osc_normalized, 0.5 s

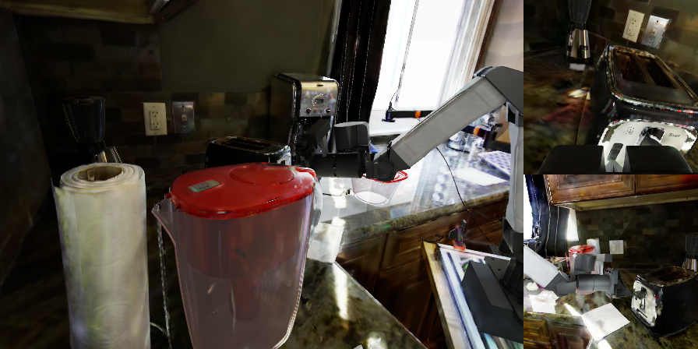R 513 -68 117, 96 -20 -21, -15 -97 20, 0. Camera 343 607 401, 31 -88 -37, -93 -35 4

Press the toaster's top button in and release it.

[0.004, 0.002, 0.012, 0.000, -0.009, 0.011, 1.00]
